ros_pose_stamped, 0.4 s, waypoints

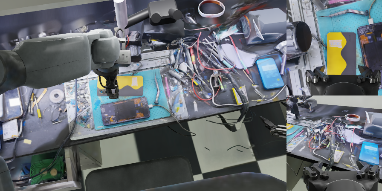R 294 -451 85, 75 31 -59, 38 -93 -1, 89. L 491 18 12, 3 -10 -99, -99 16 -4, 89. Camera 114 -9 958, 32 -6 -94, -17 -98 0
right_pose: {position: {x: 0.2944, y: -0.4514, z: 0.0848}, orientation: {x: -0.874, y: -0.171, z: -0.445, w: 0.090}}
right_gripper: {position: 0.0894}
left_pose: {position: {x: 0.4906, y: 0.0180, z: 0.0116}, orientation: {x: 0.648, y: -0.760, z: 0.046, w: 0.021}}
left_gripper: {position: 0.0894}

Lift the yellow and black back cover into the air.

right_pose: {position: {x: 0.2963, y: -0.4472, z: 0.0895}, orientation: {x: -0.874, y: -0.196, z: -0.432, w: 0.099}}
left_pose: {position: {x: 0.4906, y: 0.0180, z: 0.0097}, orientation: {x: 0.646, y: -0.762, z: 0.046, w: 0.019}}
left_gripper: {position: 0.0819}
